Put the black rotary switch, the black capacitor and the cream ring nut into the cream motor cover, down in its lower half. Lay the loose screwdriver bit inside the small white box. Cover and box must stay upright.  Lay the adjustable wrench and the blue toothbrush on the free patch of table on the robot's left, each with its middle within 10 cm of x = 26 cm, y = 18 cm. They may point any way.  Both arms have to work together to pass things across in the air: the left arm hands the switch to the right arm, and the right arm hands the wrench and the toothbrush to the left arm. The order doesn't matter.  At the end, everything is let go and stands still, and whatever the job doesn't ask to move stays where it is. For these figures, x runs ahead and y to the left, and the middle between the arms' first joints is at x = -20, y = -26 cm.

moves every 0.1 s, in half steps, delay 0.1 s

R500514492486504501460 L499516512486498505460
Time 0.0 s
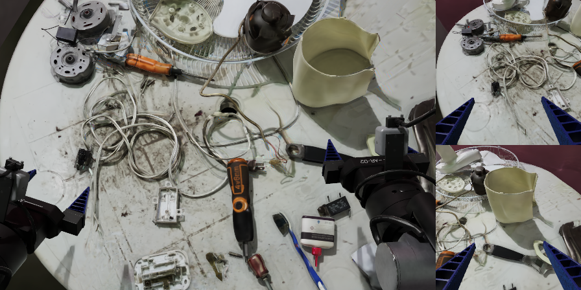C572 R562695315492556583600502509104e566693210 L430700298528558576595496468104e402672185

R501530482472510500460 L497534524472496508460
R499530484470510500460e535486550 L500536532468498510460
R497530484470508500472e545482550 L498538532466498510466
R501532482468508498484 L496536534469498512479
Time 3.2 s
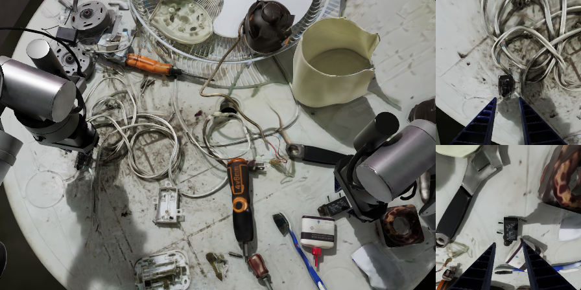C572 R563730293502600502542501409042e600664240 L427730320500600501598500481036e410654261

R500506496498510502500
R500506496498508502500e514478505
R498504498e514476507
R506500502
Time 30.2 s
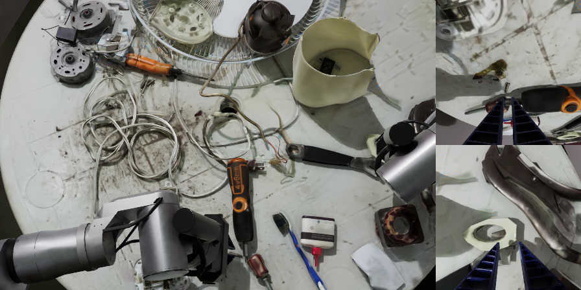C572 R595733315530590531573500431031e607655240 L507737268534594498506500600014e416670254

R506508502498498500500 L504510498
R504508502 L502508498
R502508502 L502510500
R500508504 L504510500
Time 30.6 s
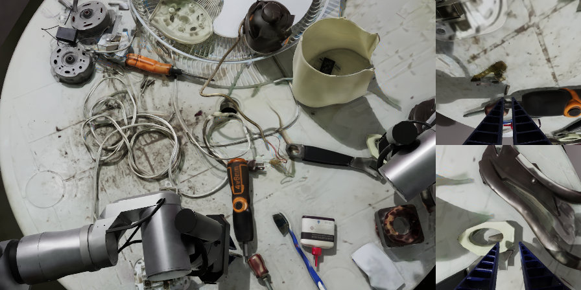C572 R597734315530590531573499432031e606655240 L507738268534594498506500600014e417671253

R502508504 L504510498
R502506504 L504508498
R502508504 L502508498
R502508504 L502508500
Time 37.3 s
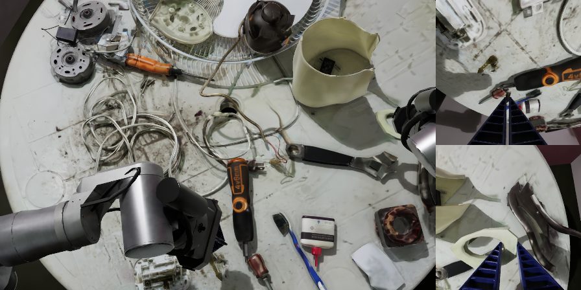C572 R595709325524589539589496454024e609644244 L500723273532595494531495595006e413661258

R478460533504488494490 L475502521506528502495
R478462533502490494490 L475502521504526502495
R478462533502490494490 L477502521504526502495
R478462533502488494490 L475504523506526502495
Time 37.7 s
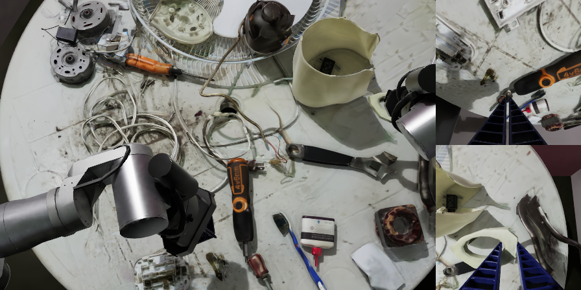C572 R591700332525587543592493461024e605642250 L495723277530595491551492586006e412658260

R476466535502488494490 L475504521506526502495e498498500
R474470537502490494490 L473504519504526502495e500498500
R472472538502488492490 L477504517504528500495
R472472538502488494490 L475504519506528502495
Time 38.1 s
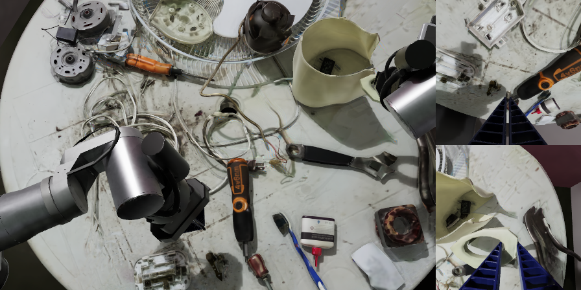C572 R586695339525585546594490469024e600639255 L491723281528595489566489574006e412657260

R470478540502488494490 L475502521504526502495
R470484544504490494490 L475504519504526502495
R468490544502488494490 L475506519506526502495
R470490542502488492490 L477508515504528502495
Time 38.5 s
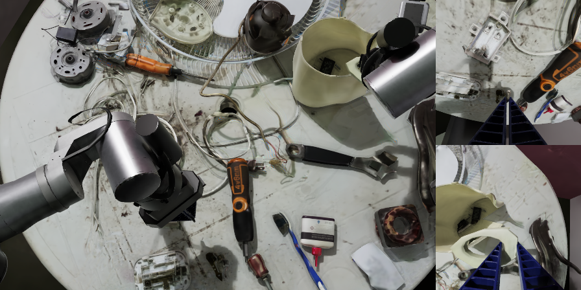C572 R578690348524584549596485478024e591637261 L486724285525596488582486556006e412655262

R468494544502490494490 L477510515504528502495
R466498544502488494490 L477510517504528502495
R470500544502490494490 L479512515504526502495
R470502544502490494490 L481514515504522502495
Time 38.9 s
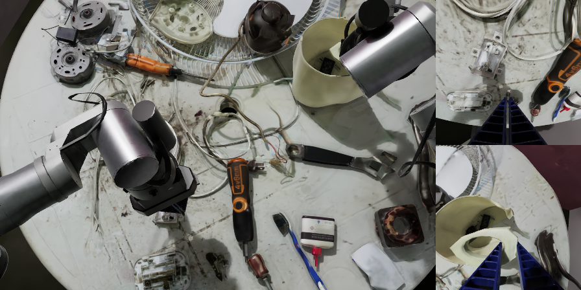C572 R571690358524582553597481486024e582636266 L481725289522597487592484537006e413654263

R474516537502492494490 L481520513502518502495
R480532531502494496490 L479524515502516502495
R487544523 L477530515502510502495
R493546518500498496490 L479532517
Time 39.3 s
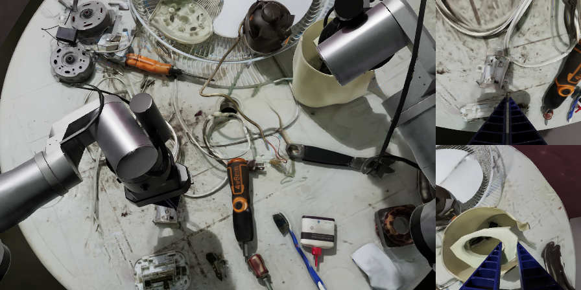C572 R566696365523580555597479491024e573637269 L477729292520597487595484525006e414654264

R499550512 L481536511
R500552506 L482538509
R506554502 L486532505
R504554502 L490528503
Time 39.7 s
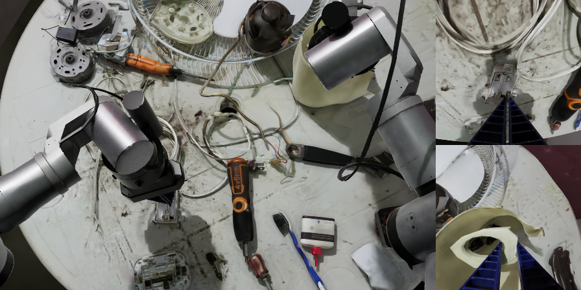C572 R566706367523580555597477492024e567640269 L474736295520597486595484525006e415656263

R504544500 L496524500e508518494
R504534498 L498520498
R504518498500500500516 L498510498500502500514
R502508498500500500516 L496506500500502500507
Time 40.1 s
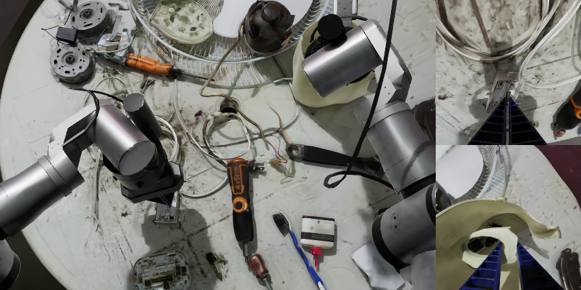C572 R566712367523580555597477492025e564642269 L474739295519597486596484525009e415658262

R502502500500500500513 L498504498
hold
hold
hold
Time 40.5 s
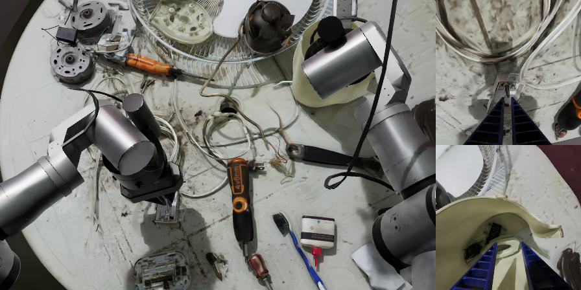C572 R566712367523580555597477492038e565642269 L473739295519597486596484524013e415658262

hold
R502476492498500504500 L500484500
R499452482497500510500 L500466500
R495424474497500518500 L496440504
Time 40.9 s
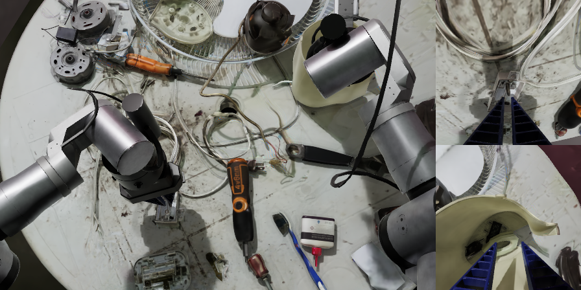C572 R566707365521582554598480492038e570641268 L473736295519597486596485525013e414656263

R486410467497498522500 L494424506
R478410461497498520500e555490485 L495420510
R470422456497500520500e541496486 L494420508
R470442462499500518500 L494436506
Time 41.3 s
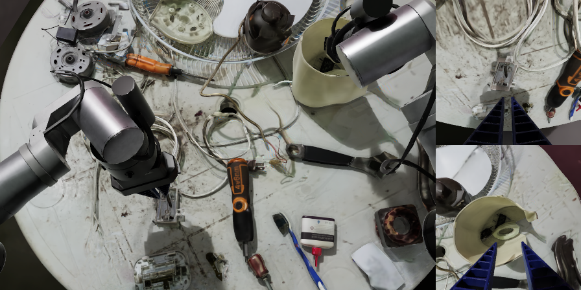C572 R562690356508586551600495493038e581638266 L472721296519597486596485525013e412651264

R480454471499500512500 L496452506
R487480483498498506500 L498476502
R498492498 L500490502
hold
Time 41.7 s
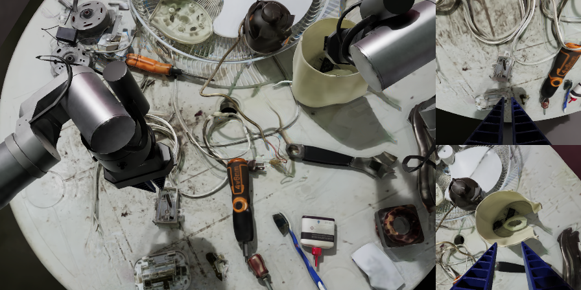C572 R559685353503586551600500493038e585637265 L471715297520597486596484524013e411647265

hold
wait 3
R505502482498514504505 L508498502498484502537
R508506464494528508505 L516496503498468502537
R512510459492532508500 L520494503498466502523
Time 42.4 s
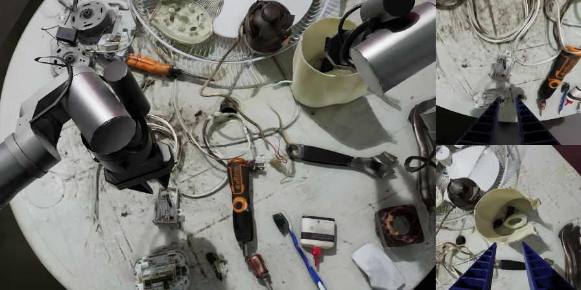C572 R560686349505587548598504483042e586638264 L473714297520597488592486537045e411647265

R512512461492532508500 L520494503498468502505
R512516463492532508500 L520496505498468500500
R512518465492532508500 L520494505498466500500
R510522469492532508500 L518496503498466502500e498492502
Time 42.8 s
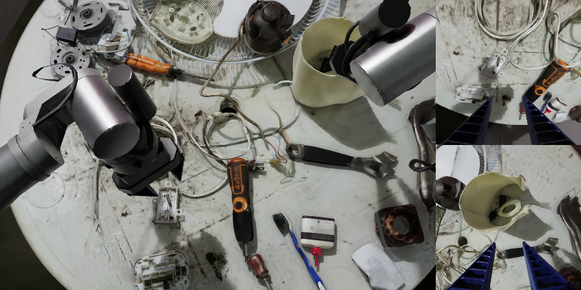C572 R562689341510591541591508459043e588640263 L476713298521597491579488560049e411647265

R510526471494532508500e514498493 L520496503498466502500e500492504
R508530471492532508500e514496493 L518494503498466502500
R513532475492532506500 L520494503498468502500
R509536477492532508500 L520494503498468502500
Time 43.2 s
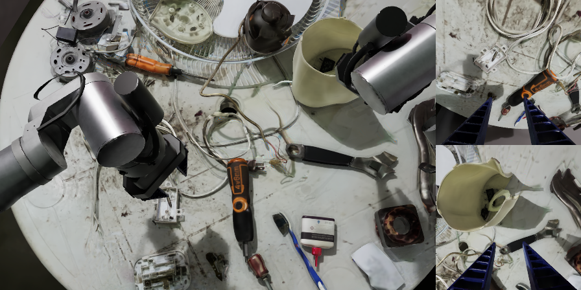C572 R564693336513593535579512440043e589641262 L480712298522597494563491577049e411647265

R507542478492532508500 L520494505498466502500
R507542480492534508500 L522494505498466500500
R507544482490532509500e502504498 L522494503498468500500
R509546483490532509500e504500498 L520494503498468502500
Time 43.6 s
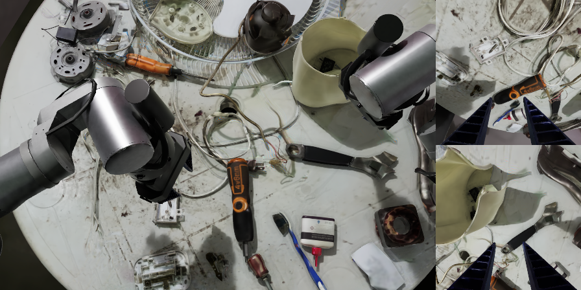C572 R565703331513596524558513420043e589644261 L484710299521598498538494592049e413647266

R513544483492534506500 L520494505498466502500
R509542481492534508500 L520494505498466502500
R505546480492532508500 L520494503498468502500
R507544482493532510500 L520494501498468502500
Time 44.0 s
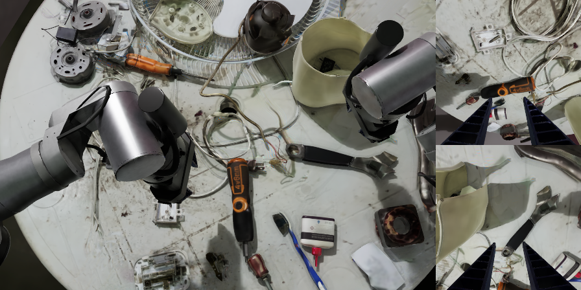C572 R567712327513598516536511407043e589647260 L489709300520598502512496599049e416648268

R507544480493532510500 L520496503498466502500
R507542478492534508500 L520496503498466502500
R505542478492534508500e506510494 L520494503498468502500
R505540480492530508500e508506494 L518494503498470502500
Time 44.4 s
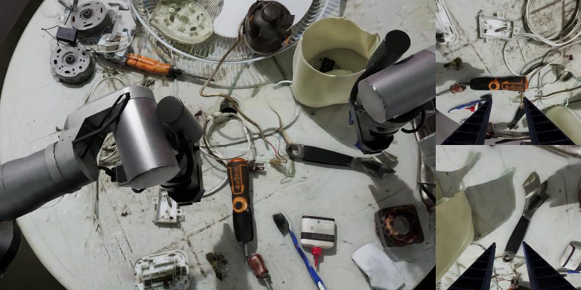C572 R568720323508599509511508401043e589650258 L492708300517598505485498599049e419648269

R513536479492526506500 L516496503498472502500
R507522488496516504500 L510498501498484502500
R505516490496512504500 L508498502500488502500
R503518490496516504500 L508498502500482502500e508486508
